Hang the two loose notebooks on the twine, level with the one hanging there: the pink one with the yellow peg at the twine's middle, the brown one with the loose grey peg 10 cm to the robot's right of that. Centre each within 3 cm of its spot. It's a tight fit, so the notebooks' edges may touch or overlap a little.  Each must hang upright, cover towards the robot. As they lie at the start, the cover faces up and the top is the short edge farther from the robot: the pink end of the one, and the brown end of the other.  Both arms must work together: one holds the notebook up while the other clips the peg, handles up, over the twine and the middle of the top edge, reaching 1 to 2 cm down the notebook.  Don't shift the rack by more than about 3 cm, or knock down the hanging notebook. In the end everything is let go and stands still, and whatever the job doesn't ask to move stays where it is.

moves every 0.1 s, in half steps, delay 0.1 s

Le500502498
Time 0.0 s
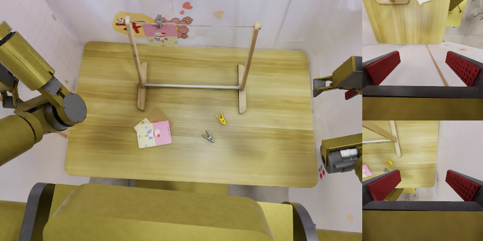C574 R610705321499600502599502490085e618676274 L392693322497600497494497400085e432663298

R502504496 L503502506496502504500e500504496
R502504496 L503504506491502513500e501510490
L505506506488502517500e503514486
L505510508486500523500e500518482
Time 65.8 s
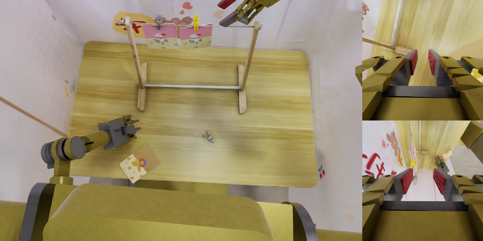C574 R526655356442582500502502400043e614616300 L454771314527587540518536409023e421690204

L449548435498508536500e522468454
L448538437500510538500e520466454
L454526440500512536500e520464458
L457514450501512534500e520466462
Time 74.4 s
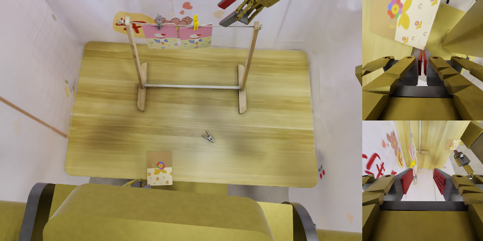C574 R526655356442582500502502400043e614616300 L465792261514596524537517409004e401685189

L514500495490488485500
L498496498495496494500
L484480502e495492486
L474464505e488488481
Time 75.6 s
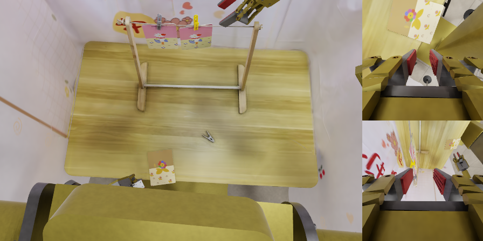C574 R526655356442582500502502400043e614616300 L461780262521596521544510411028e397682184

L506498503502498498500e507494493
L521494512505492491500e528482477
L532492521511484487500e546466461
L526492522513480489500e554456457
L514494515509482493500e551458465
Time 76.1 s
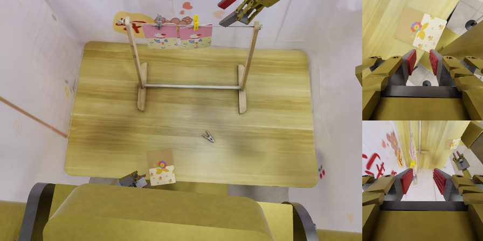C574 R526655356442582500502502400043e614616300 L466778266525592531554514417028e402678180

L505496512506488495500e534472479
Le513488491
hold
hold
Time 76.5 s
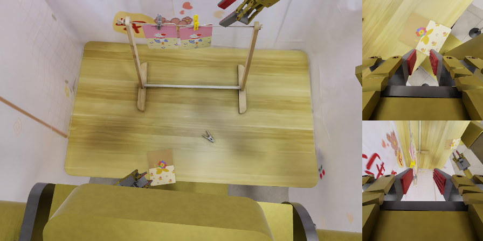C574 R526655356442582500502502400043e614616300 L467778268525590535558515420028e410672175

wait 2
L521494510499482488500e527486493
L541484532495448468500e585456486
L528486535495440468500e595448489
L504496518497470486500e548472495
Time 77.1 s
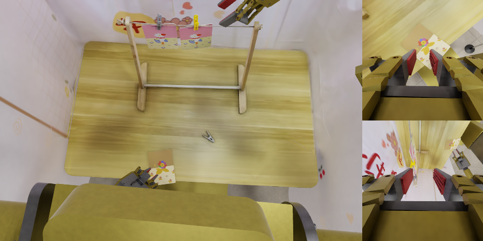C574 R526655356442582500502502400043e614616300 L472775274529586541580502440028e418668174

hold
hold
hold
hold
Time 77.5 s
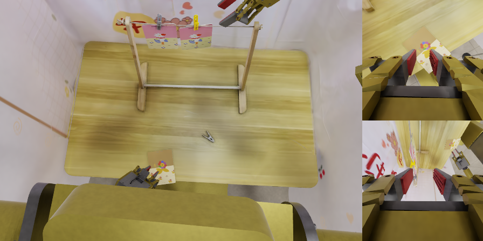C574 R526655356442582500502502400043e614616300 L472776274529586541582500442028e423667175

L507504507500502500506
L514508517500502500506
L526514536500504500516
L537520549500506500513e495556551
L542522558502506500522e486566560
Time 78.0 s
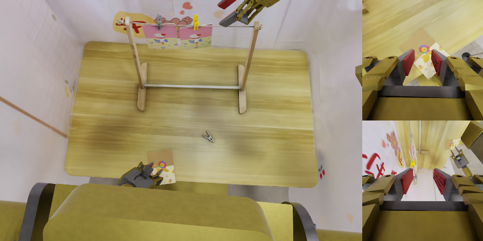C574 R526655356442582500502502400043e614616300 L477779279530587539581499441042e425672181

L542524562502510502515
L542522560500508500528
L542522560502506500521e497550571
L533522545502506500514e484544560
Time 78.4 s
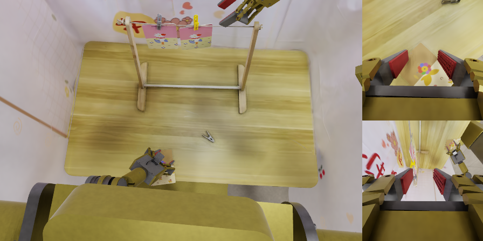C574 R526655356442582500502502400043e614616300 L486785291532587538577499437071e426682193

L525520534502506500500
L510520519
L500520504
L498512498e485510510
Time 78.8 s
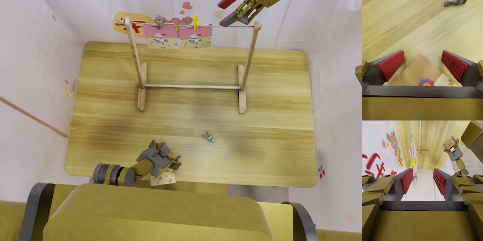C574 R526655356442582500502502400043e614616300 L490789295533586538575500434074e424687200

Le489508507
hold
hold
hold
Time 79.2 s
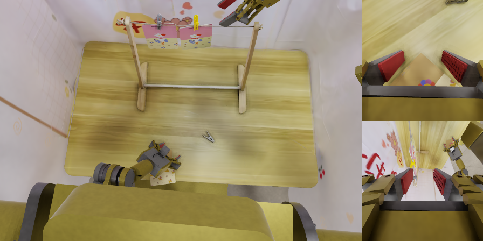C574 R526655356442582500502502400043e614616300 L489790295533586538576500435074e423688201

hold
L498502498
L498504498
L498504498
L498502496
L498502496
L498502498
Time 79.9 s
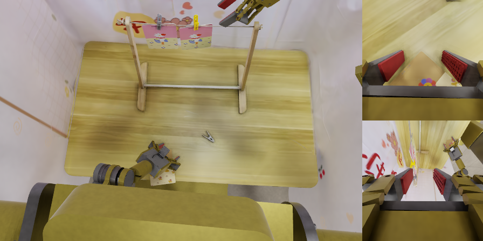C574 R526655356442582500502502400043e614616300 L488790295533586538575500434074e422688201

L498502498
L498504496
L500504498
L498502498
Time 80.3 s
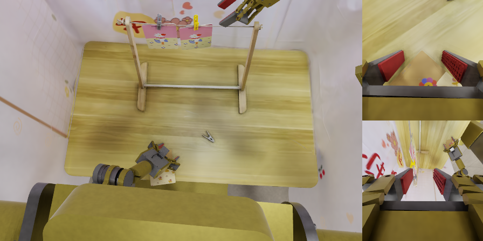C574 R526655356442582500502502400043e614616300 L488791295533586538575501434074e422688201

L500500500
hold
L498498500
L498496498
hold
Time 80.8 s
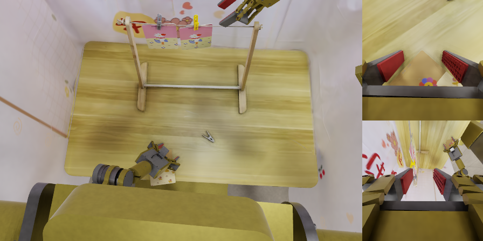C574 R526655356442582500502502400043e614616300 L488791295533586538576500434075e421688201

hold
L495502492
L490504485
L484504481500496500500
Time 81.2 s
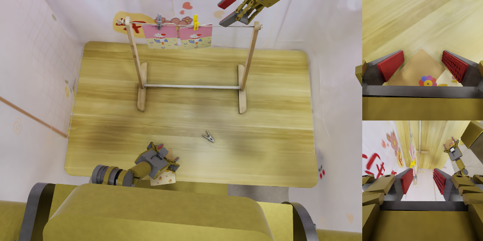C574 R526655356442582500502502400043e614616300 L487791294533586538576500435075e421687199

L480504480500494500500
L473502472498486500500
L467500471498480500500
L478488478500486500500
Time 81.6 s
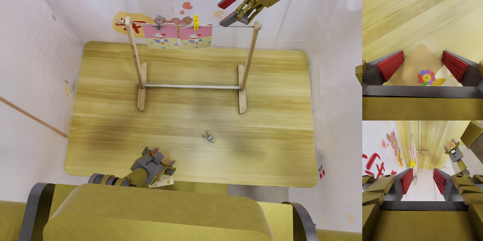C574 R526655356442582500502502400043e614616300 L482791289529586541581500442075e421684193

L489476487500492500500e525468469
L497462494e528470475
L504450502
L505460506
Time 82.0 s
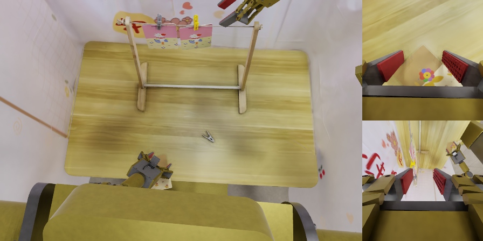C574 R526655356442582500502502400043e614616300 L480784287527587542583500445075e425678188

L504472504
L502486502
hold
hold
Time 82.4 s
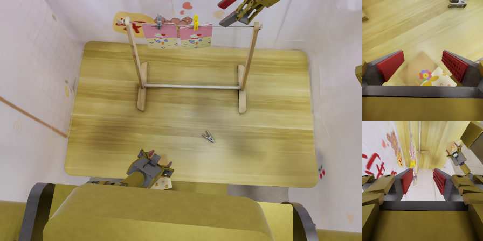C574 R526655356442582500502502400043e614616300 L481780287527587542584500445075e427676186

hold
L498502496498498498500e500500498
L489508487494498499500e496500496
L477514474490498497500e491500493
L470516465487498493500e487500489
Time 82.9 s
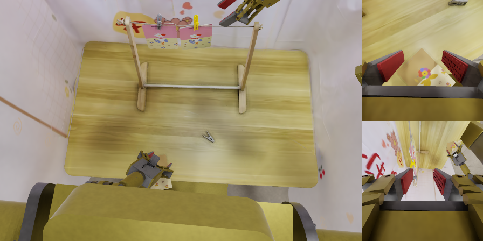C574 R526655356442582500502502400043e614616300 L479781284529588538584496446075e426676186

L468516457483498492500e485500487
L465512455483496488500e483500488
L466502461486498485500e481498486
L468494463486500485500e479498486
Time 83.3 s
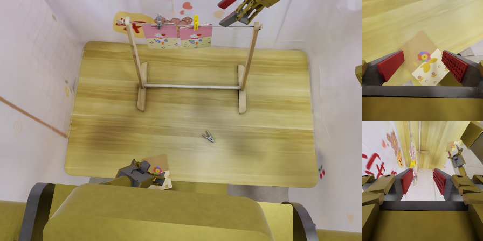C574 R526655356442582500502502400043e614616300 L472783275537589528584482448075e422676183

L473486470490498483500e479500486
L478478476494500482500e477498486
L478472480496502484500e479498488
L483468490499502486500e483498490
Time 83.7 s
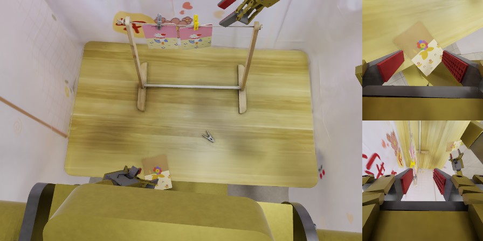C574 R526655356442582500502502400043e614616300 L468778269549584523580468449075e418676180

L487470495501502488500e485500491
L490476499501502490500e487500493
L494486499501500494500e494500497
L498496500e498498498
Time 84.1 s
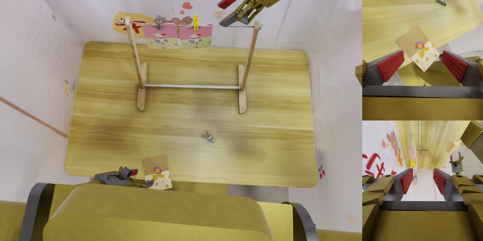C574 R526655356442582500502502400043e614616300 L466773268555580522576462448075e416676179

hold
hold
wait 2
L501506492496500498500e500504502
L501524474487494491500e503506508
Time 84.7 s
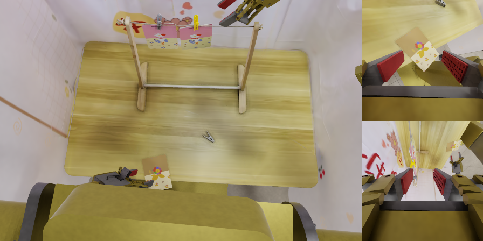C574 R526655356442582500502502400043e614616300 L466773268555580522576461448075e416676179

L504540457476486480500e507510511
L506548443469478473500e512514517
L506546443465470467500e514514519
L503538451464464461500e514518525
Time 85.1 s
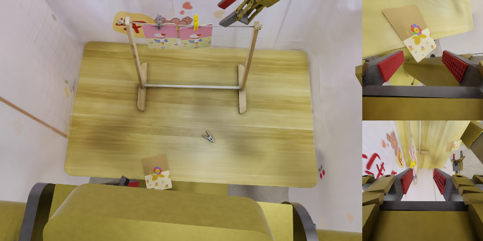C574 R526655356442582500502502400043e614616300 L467783256568572514573437472075e417678182

L495524470470456461500e514518525
L487512487474452462500e514514523
L478506504479452466500e512516523
L471502513485456471500e510514519
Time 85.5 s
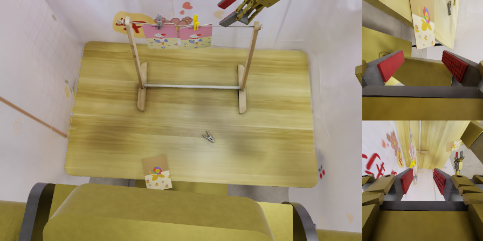C574 R526655356442582500502502400043e614616300 L464786253579554528554416509075e420681186

L473500513492464479500e508510515
L483500510495478488500e505504508
L492500505498492496500e502502502
hold
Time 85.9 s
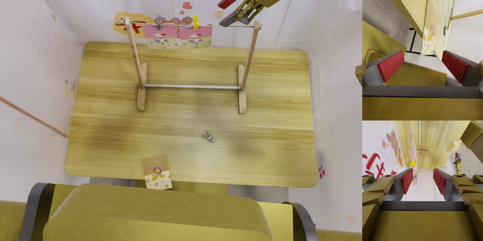C574 R526655356442582500502502400043e614616300 L461786255579547539542412521075e421683189

hold
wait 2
L506502503500500500487
L511502505500500500487
L511504507500500500475e481498488
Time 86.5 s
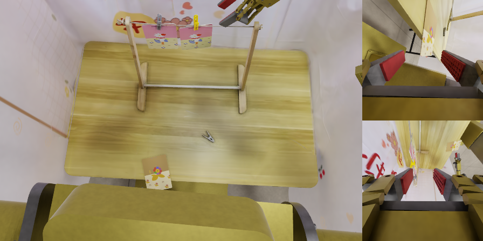C574 R526655356442582500502502400043e614616300 L461786256578547540542412521060e421683189

L511504507500498500486e472498485
L515502505500500498473
L513506507500500500482
L517508510500500500489
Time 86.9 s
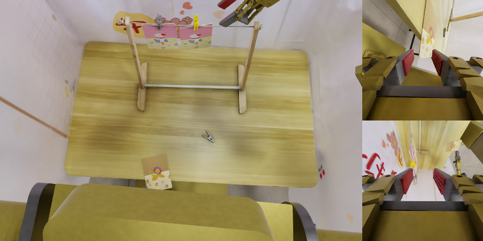C574 R526655356442582500502502400043e614616300 L464787258578547541542412522023e418683188

L521512512e480504498
L525514514e478506498
L531512509
L517510510
